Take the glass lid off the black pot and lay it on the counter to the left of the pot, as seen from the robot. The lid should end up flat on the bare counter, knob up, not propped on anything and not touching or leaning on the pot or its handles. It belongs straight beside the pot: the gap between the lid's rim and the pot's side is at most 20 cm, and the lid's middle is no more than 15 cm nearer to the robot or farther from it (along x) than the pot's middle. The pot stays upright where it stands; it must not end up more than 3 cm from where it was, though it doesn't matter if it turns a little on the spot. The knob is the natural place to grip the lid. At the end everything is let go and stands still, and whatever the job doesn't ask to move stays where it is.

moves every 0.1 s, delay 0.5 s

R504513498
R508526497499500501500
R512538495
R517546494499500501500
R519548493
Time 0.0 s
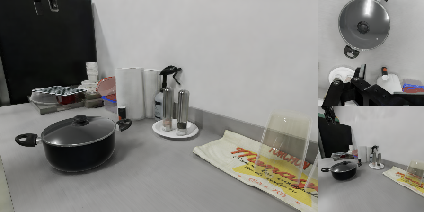C518 R411477411508599506418503558088e339409306

R520548493499499501500
R519547492
R519545492499498501500
R519545492
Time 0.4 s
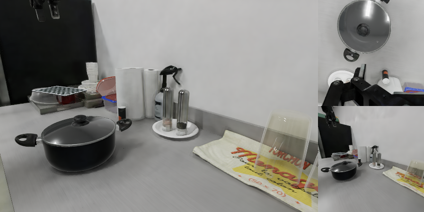C518 R413485410507600505419503558088e341409308

R519545493499499500500
R519545493499499500500
R519546493
R520546492499498500500
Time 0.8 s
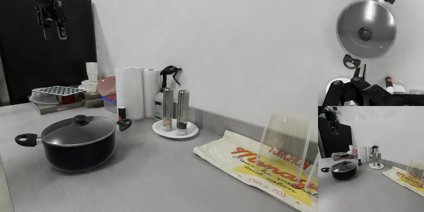C518 R417500408504600503419502559088e344408311

R520546492
R520546492499498500500
R520547493498498500500
R519547493
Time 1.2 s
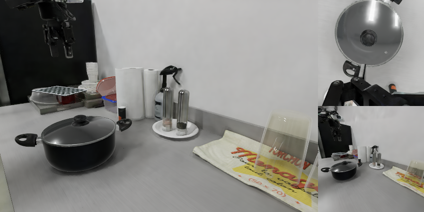C518 R421514407503600502419501559088e349409316

R518548494499498500500
R516545495
R514541495499498500500
R512534496
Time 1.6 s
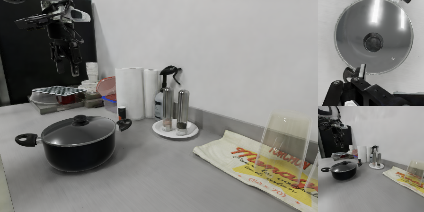C518 R425528405501600501419500559088e355410322

R510527497
R509521498
R509516498
R508513498
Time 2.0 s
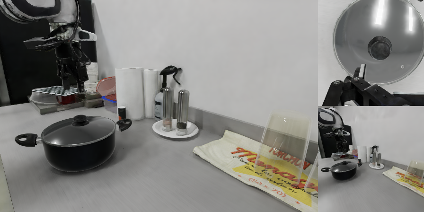C518 R428542403499600500419499559088e362412328

R508511497
R508510497
R507510497
R507510497
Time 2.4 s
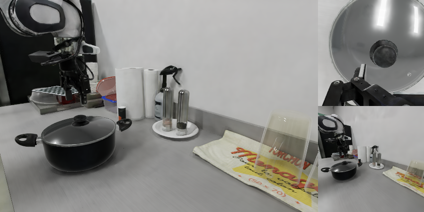C518 R429549403498600500419499559088e367414332

R507508497
R507505497
R507503497
R506501497
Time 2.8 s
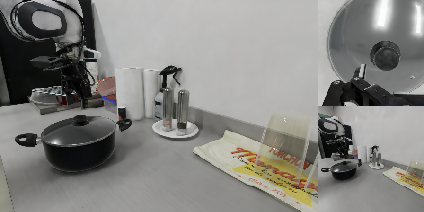C518 R429553403499600500419499559088e368415334

R506500497
R505500497
R503500498
hold
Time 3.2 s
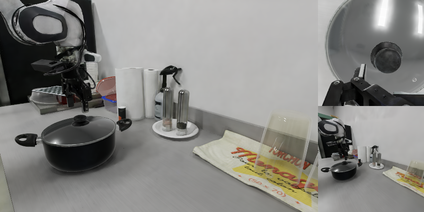C518 R430555403498600500419499559088e370415335

hold
hold
hold
R499509500500500500493
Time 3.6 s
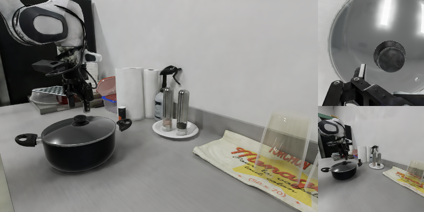C518 R431555402500600500418500557088e370415335

R498517500500500500493
R498523499500500500480
R499526500500501500487
R500519500500501500488
R501511501
R501504501
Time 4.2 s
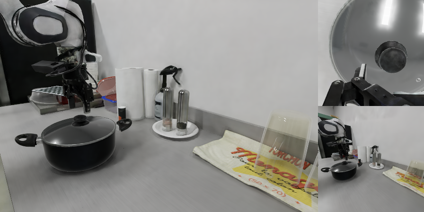C518 R431556402500600500418500557081e371416336

R502499501
R502498501
R502498501
R501498501500501500460
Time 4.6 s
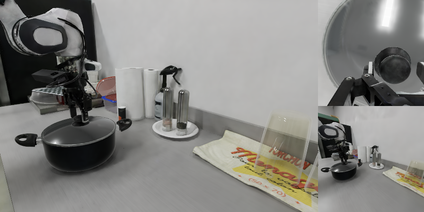C518 R430563402500600500418500557068e373418338

R501498502500501500460
R501498502500501500460
R501498501499501500460
R500499501499501500460
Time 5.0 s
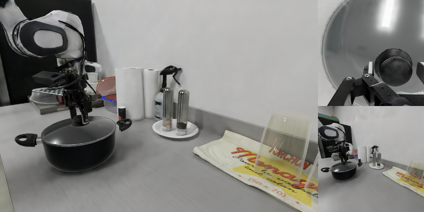C518 R431563402500600500418500557067e374418338

R500498501499501500460
R500499501499500500460
hold
hold
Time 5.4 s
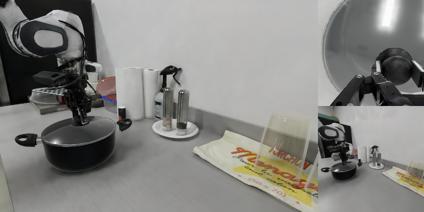C518 R431563402500600500418500557047e374418338

hold
hold
R500490501
R500481501
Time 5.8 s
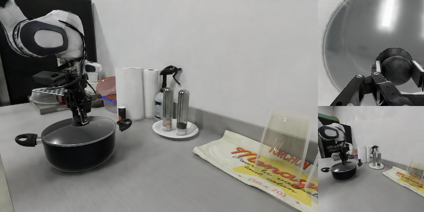C518 R431563402501600500418501558047e374418338

R500465501
R500449500
R499453500
R497464499
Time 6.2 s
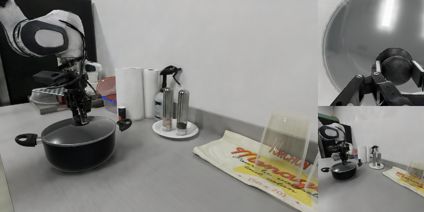C518 R431563402501600499418501557047e373418338

R494479497
R493491497
R493496497
R493497497
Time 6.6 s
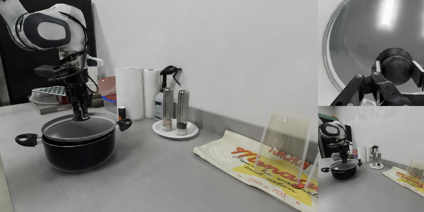C518 R432555403500600498418502557047e371416336

R493496497
R494495498
R496495499
R497496501
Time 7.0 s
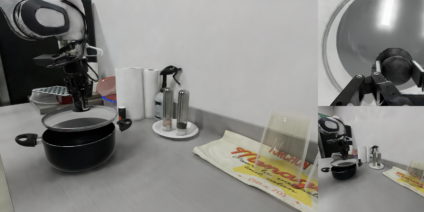C518 R433550403501600498418502558047e368415333

R499498501
hold
hold
R501502501
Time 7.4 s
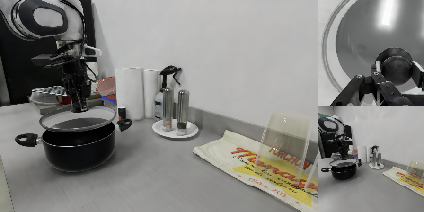C518 R431550402501600498418502558047e367414333

R501502501
R491500512
R481498523
R472497532
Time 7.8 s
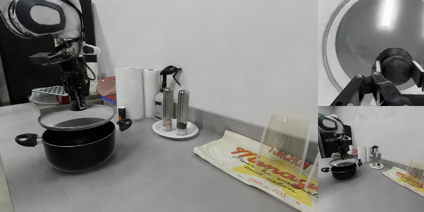C518 R431549402501600499418501557047e366414332

R467496538
R467495539
R477495531500503500490
R479496530499503500490
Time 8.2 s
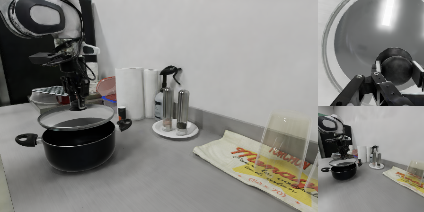C518 R429549403500600499417501556047e366414332

R479497530499503500490
R476498534499503500490
R480500530499503500490
R479502532498503500490
